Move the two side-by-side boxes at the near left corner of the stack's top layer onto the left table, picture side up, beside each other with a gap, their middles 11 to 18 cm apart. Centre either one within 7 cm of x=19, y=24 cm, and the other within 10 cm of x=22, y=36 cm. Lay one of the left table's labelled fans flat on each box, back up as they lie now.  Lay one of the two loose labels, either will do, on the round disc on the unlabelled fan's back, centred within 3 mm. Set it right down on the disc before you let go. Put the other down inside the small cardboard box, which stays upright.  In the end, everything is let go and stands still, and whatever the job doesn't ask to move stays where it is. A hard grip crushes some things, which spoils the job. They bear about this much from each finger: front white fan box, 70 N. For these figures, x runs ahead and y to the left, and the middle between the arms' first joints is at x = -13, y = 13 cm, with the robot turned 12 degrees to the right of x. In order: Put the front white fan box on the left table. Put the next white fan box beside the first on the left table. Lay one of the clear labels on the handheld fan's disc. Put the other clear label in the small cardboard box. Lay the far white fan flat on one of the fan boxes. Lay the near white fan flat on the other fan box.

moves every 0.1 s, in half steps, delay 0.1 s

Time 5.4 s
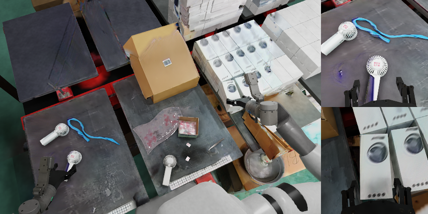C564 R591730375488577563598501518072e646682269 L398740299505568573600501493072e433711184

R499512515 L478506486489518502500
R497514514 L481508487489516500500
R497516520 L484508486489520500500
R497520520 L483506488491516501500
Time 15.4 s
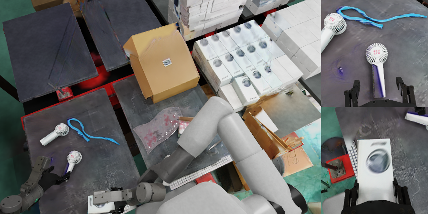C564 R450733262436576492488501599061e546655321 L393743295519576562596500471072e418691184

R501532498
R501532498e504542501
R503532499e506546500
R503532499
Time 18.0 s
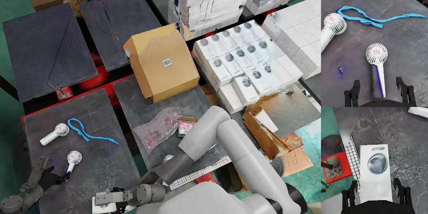C564 R451741261437577492488501599071e549671321 L393743295519576562596500471072e418691184

R500474500e508504503
R500486500e508510501
R499496497
hold
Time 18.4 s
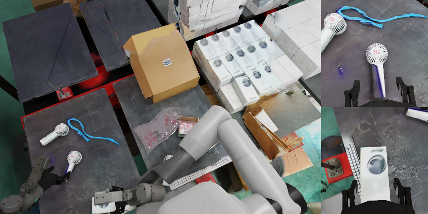C564 R451738262436577492488500599071e550671321 L393743295519576562596500471072e418691184

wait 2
R501488498
R501476498
R500474500
R499484502
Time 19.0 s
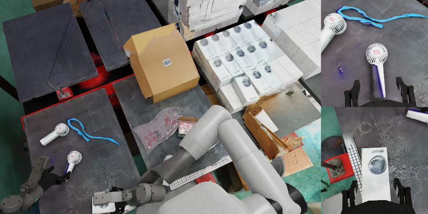C564 R451735261437577492488501599071e550671321 L393743295519576562596500471072e418691184

R500494500
hold
hold
R502500507e506500502
R504502525502504501500e514498507
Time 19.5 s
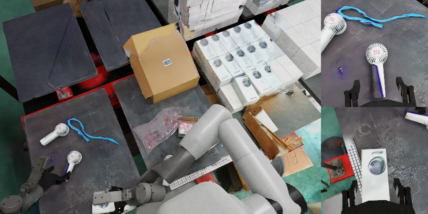C564 R451734262436577492488501599071e551670322 L393743295519576562596500471072e418691184

R506506553502508501500e528494512
R513508581503512499500e543490517
R522510610503518497500e556488522
R530510630505520498500e568484523
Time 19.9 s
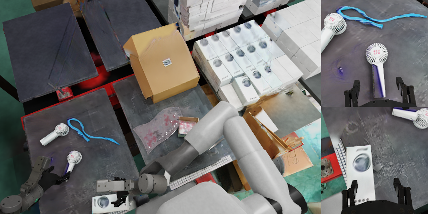C564 R453735274436577497494500600071e557668324 L393743295519576562596500471072e418691184

R542508649506524496500e582482521
R557506667506528496500e593480519
R572500679507530498500e604478512
R590498686508532496500e613476505
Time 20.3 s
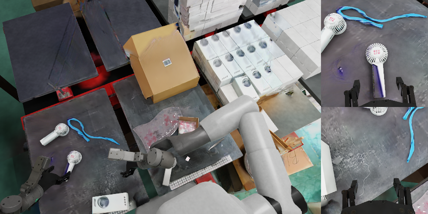C564 R462736304438578510511496599071e574665328 L393743295519576562596500471072e418691184

R609494686506534496500e619474494
R627488684505536498500e623474483
R648484679505538498500e628474470
R663482667505540498500e626476456
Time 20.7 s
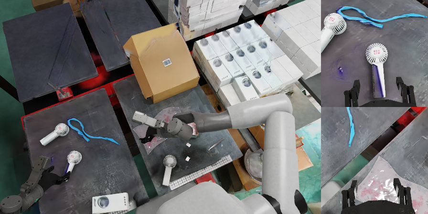C564 R485735340445579527534492594071e599660326 L393743295519576562596500471072e418691184

R677478653504542499500e622480444
R690476634502542501500e619482430
R697474614502540501500e612486419
R702474594502540501500e603490410
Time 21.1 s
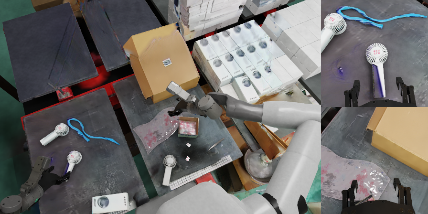C564 R521730369455578543559490580071e623656314 L393743295519576562596500471072e418691184

R702476571501540503500e592494404
R699480550501540504500e580498397
R693482531498538506500e568504395
R682486515498536506500e556506397
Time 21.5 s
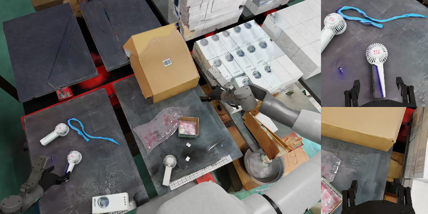C564 R561726382466577554578492561071e641656295 L393743295519576562596500471072e418691184

R670492500498534506500e545508399
R649494488500530506500e535512404
R632494482500528506500e526512411
R613498475498524506500e518512421
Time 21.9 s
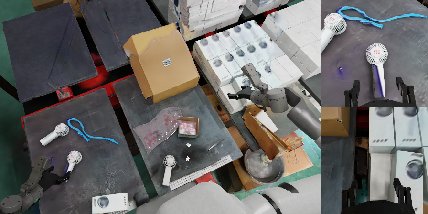C564 R593724382476577559590496542071e649657275 L393743295519576562596500471072e418691184

R592500474498520506500e511510434
R574500478500516506500e507510445
R553500483501512504500e503508461
R531502490499508502500e502504477
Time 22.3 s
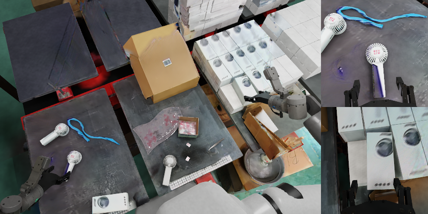C564 R611724377481577561595500530071e652659263 L393743295519576562596500471072e418691184

R512500496e501502492
hold
hold
hold
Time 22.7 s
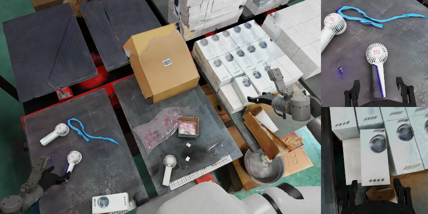C564 R613724376482577562596500528071e652660261 L393743295519576562596500471072e418691184

hold
R497508508
R494514517
R490518522
R491516520
R493510512500498500500
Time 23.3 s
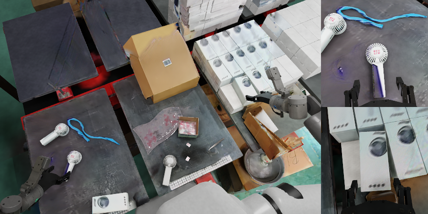C564 R612727379482577562596501528071e651659264 L393743295519576562596500471072e418691184

R494510511
R495512513
R493514512
R496512511
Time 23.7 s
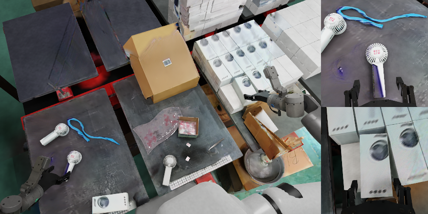C564 R611729382481576562596501529071e651659267 L393743295519576562596500471072e418691184

R496512511
R496512511
R495510509
R495510507
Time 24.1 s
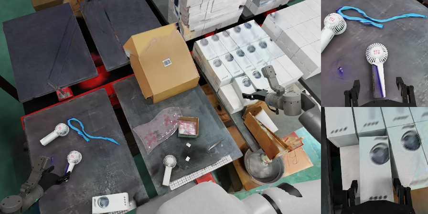C564 R611731384481576562596501529071e651659270 L393743295519576562596500471072e418691184

R498510506
R498510506
R496510505
R496508505
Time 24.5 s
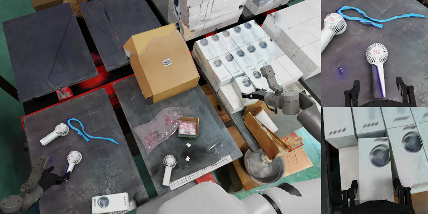C564 R610732386481576562596501529071e650658272 L393743295519576562596500471072e418691184

R498508506
R499506504
R497508503
R497508503
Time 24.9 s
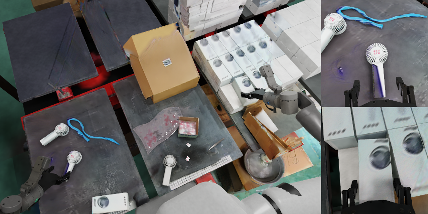C564 R610733387481576562596501529071e650658274 L393743295519576562596500471072e418691184

R496508505
R498508506
R496510505
R497510503
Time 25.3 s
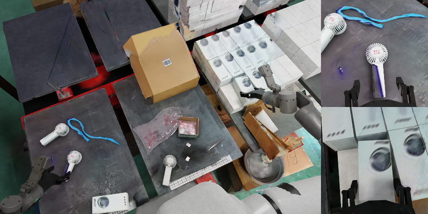C564 R610734388481576562596501529071e649658275 L393743295519576562596500471072e418691184

R497508503
R499504502500500500476
R500502500500498500476
R499504497498498499484
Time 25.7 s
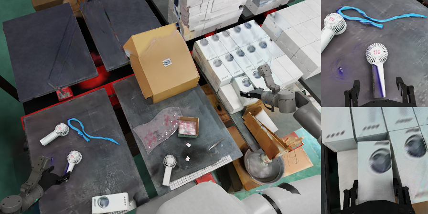C564 R609735389481576562596501529062e649658276 L393743295519576562596500471072e418691184

R499504497498500499488
R501504498500500500489
R501504498500500500489
hold
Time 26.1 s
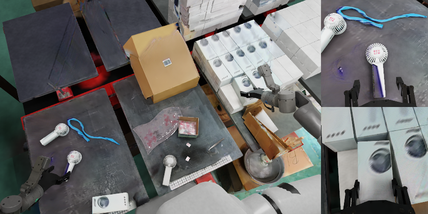C564 R609735389481576562596501529060e649658276 L393743295519576562596500471072e418691184

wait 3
R498488499e501502496
R498456499e503510486
R497412501e504522476
R499376504e504532472
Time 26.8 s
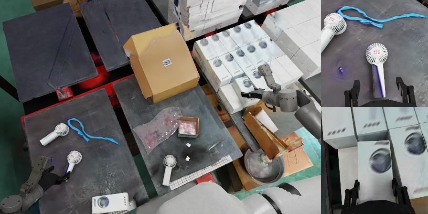C564 R610731386482579559596500529060e650659275 L393743295519576562596500471072e418691184

R497366501508500503490e503540474
R502386494508500503490e501538479
R501418498509500503490e498528487
R501456503508500503490e500514494
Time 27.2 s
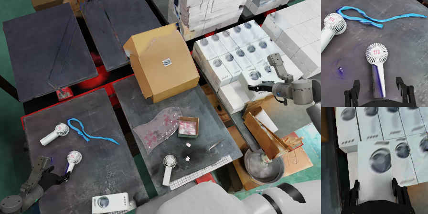C564 R610712384481578560596500529060e650665270 L393743295519576562596500471072e418691184

R500480506
R498488506
R500488506
R500488506
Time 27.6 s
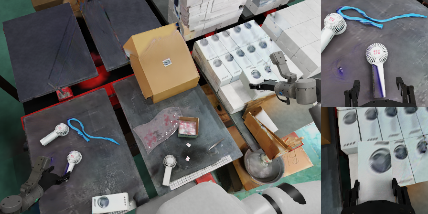C564 R610709384481577561596500529060e650667269 L393743295519576562596500471072e418691184

R498490506
R501492504
R501496503
hold
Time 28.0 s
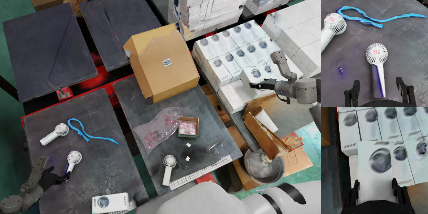C564 R610708384481577561596500529060e650667269 L393743295519576562596500471072e418691184

hold
hold
R495498502e501498504
R478494509501496498490e499492515
R451486518503490497490e495482530
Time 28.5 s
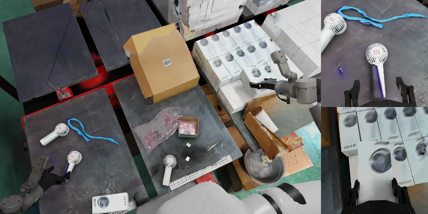C564 R610707385481576562596500529060e650666270 L393743295519576562596500471072e418691184

R425482526506484496490e493474544
R402482530508478495490e489468555
R377484528508474495490e482462568
R354486522506470494490e472456577
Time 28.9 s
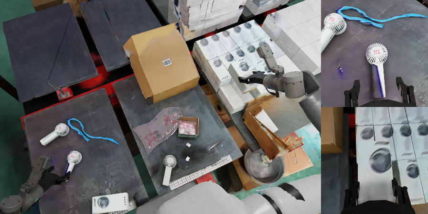C564 R594703391475573563592496540060e648661280 L393743295519576562596500471072e418691184

R333490514506466494490e462452586
R316496502506466496490e450452591
R304506484504464495490e437450592
R295510466506460496490e424450592
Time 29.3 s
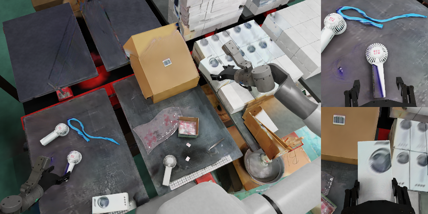C564 R559701394463571560580491559060e639652296 L393743295519576562596500471072e418691184

R287520447504460495490e412454590
R290536422501460496490e399460587
R292548399499460497490e387464578
R306558379497460497490e377470568
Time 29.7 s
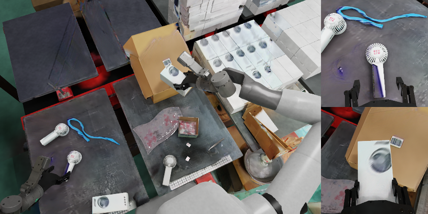C564 R516704382449569550561488578060e621643314 L393743295519576562596500471072e418691184

R318566362495462496490e371478558
R336570347493464495490e367484545
R355574335493466495490e365492532
R376574330491468495490e369498521
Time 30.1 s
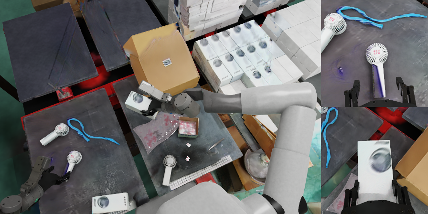C564 R480715355438571534539490591060e596638325 L393743295519576562596500471072e418691184

R397576327491470495490e373502510
R416570332491472495490e379506499
R437568339491474495490e391508490
R453560353493478495490e403510486
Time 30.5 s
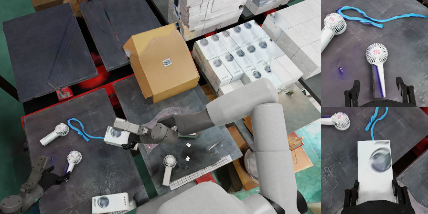C564 R460728322435574517520495598060e571638326 L393743295519576562596500471072e418691184

R469554368493482495490e415512482
R478546384493484495490e428510481
R487538406495488496490e443510482
R495528432497492497490e460508486
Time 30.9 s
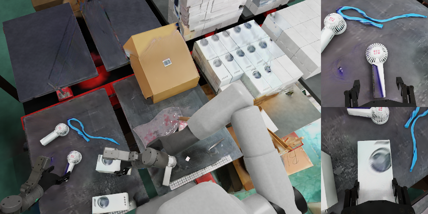C564 R453738297435576506508499600060e555640323 L393743295519576562596500471072e418691184

R499518461498494499490e477506492
R502510482e491502497
R504506495
R504504495
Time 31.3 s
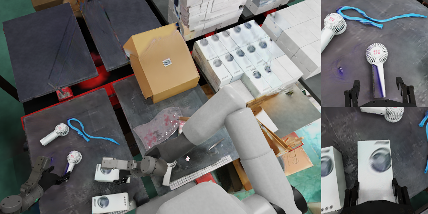C564 R452740291435576503505500600060e550641321 L393743295519576562596500471072e418691184

R501502496
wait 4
R501512498
R503522499
R502526501
R499526502e507542511
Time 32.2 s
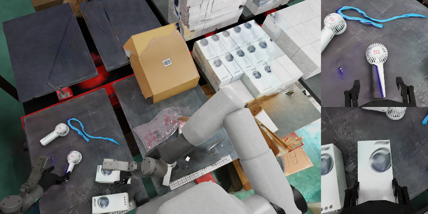C564 R452743290435576503505501600060e550643321 L393743295519576562596500471072e418691184

R497526501e510548512
R500526500
R499520502
R499516504
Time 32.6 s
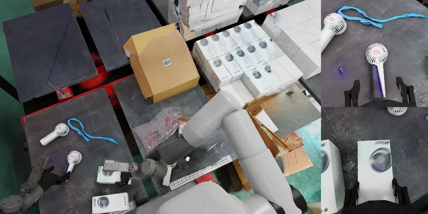C564 R452748290435576503505501600060e550649323 L393743295519576562596500471072e418691184

R499508502500500500514e507522505
R502506501501500498512e509518505
R504506499499502497509
hold
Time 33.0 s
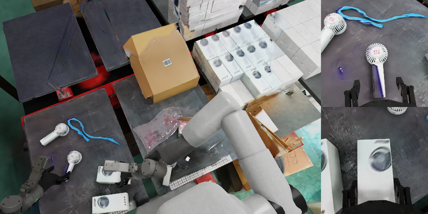C564 R452749290435576503505500600070e551652323 L393743295519576562596500471072e418691184

hold
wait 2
R499488502
R499476502
R499472502
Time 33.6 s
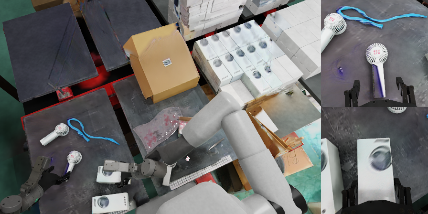C564 R452748290436577503505501600071e551652323 L393743295519576562596500471072e418691184

R499472502e517498506
R500470500e519500507
R499468497
R499480497
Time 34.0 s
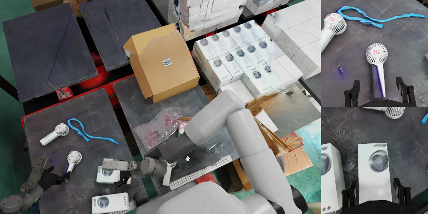C564 R452743290436577503505500600071e554650324 L393743295519576562596500471072e418691184

R497478501499500502460
R500474500500500500460
R500476500500500500462
R500486500502500501481e508502503
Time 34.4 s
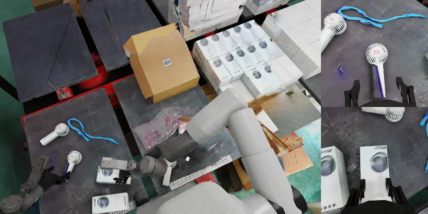C564 R452738290436577503505501600035e555648325 L393743295519576562596500471072e418691184

R500496500502500501492e506508502
R501500498
hold
hold
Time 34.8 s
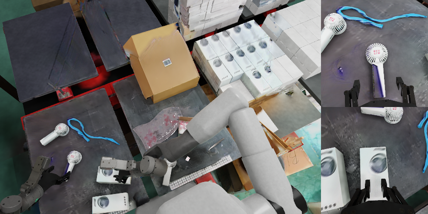C564 R452737290436576503505500600022e556648325 L393743295519576562596500471072e418691184

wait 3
R500500500e502500501
R499496504499496502500e508498503
R498490510500490506500e518496504
R500486519503488510500e527494508
R504482525505486510500e533492508
R509480522507480511500e542490509
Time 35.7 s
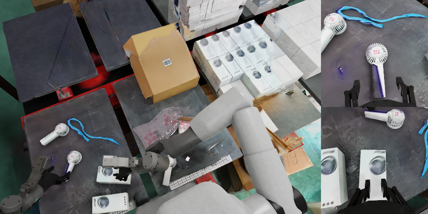C564 R452735292432573498497500600022e560648326 L393743295519576562596500471072e418691184

R516480525507476511500e548488509
R530484524507474509500e554488509
R542486526510472508500e559488507
R553492523511468504500e563488503
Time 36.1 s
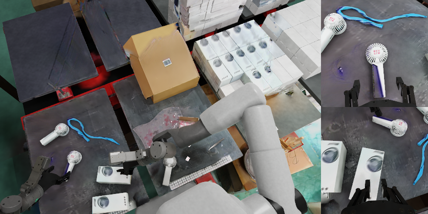C564 R456731295428568488478493597022e570646328 L393743295519576562596500471072e418691184

R566500524511466498500e565488502
R578510524513466494500e566490498
R592518527513466492500e568490495
R603524527515468488500e569490493
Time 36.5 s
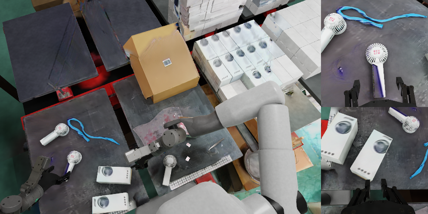C564 R471732299434571475453486587022e583644328 L393743295519576562596500471072e418691184

R613528530515470482500e568492488
R620532528514470479500e566496488
R624534534514474478500e563496484
R624532534513476475500e559498483
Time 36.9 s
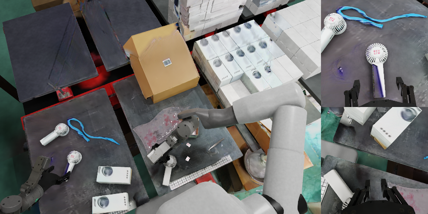C564 R495739304451582470431485571022e596643326 L393743295519576562596500471072e418691184

R619528535513480475500e554500481
R613526534513484477500e549500482
R604522529511486476500e542500483
R590516526507488479500e535502485
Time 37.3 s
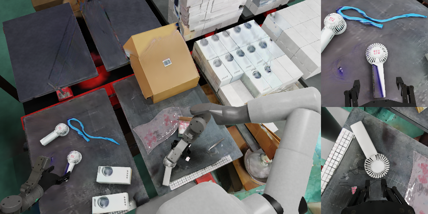C564 R520746311472592472419493558022e607643322 L393743295519576562596500471072e418691184

R571512521506492483500e528502487
R553508517505496487500e520502490
R531504509503498492500e511500493
R511500506e505498498
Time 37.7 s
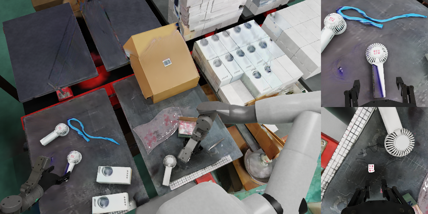C564 R534748314484595474416500554022e612644320 L393743295519576562596500471072e418691184

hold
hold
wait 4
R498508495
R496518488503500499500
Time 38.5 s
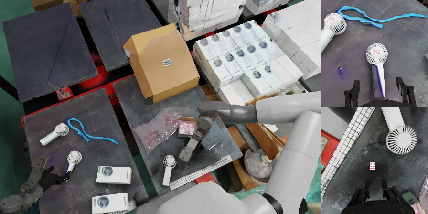C564 R534748315485596475416500554022e612644320 L393743295519576562596500471072e418691184

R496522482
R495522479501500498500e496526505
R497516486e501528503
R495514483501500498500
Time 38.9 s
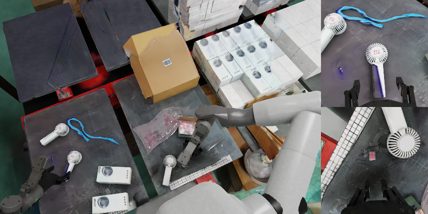C564 R534752313485596477416500554022e611646321 L393743295519576562596500471072e418691184

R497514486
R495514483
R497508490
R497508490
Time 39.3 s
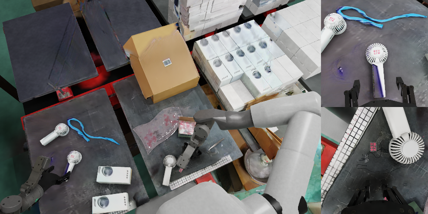C564 R533754311486596478416500554022e610648322 L393743295519576562596500471072e418691184

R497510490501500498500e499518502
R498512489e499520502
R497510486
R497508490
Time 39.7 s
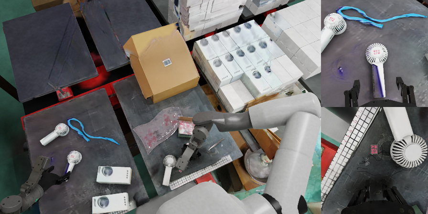C564 R532756309487597478416501554022e610650322 L393743295519576562596500471072e418691184

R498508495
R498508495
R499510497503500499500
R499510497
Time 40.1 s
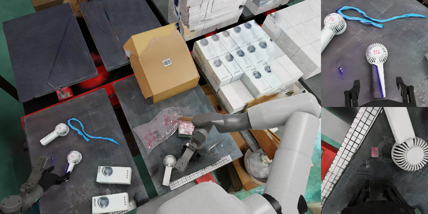C564 R532757309487597478416501554022e609651323 L393743295519576562596500471072e418691184

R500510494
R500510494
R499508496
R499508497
